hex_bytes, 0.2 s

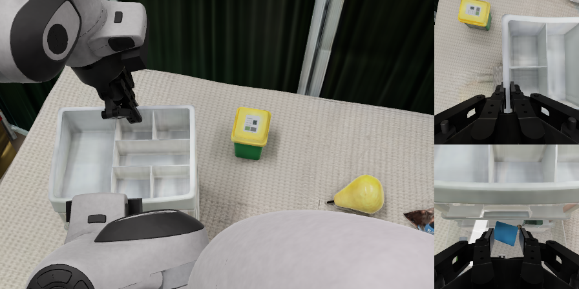R -141 718 308, -1 85 53, 100 -1 3, 36. L -138 632 497, 25 97 1, 3 0 -100, 5. Camera 869, 0 82 57, 100 0 0

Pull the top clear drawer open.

83B80384E800800800881800800800800800800FFB
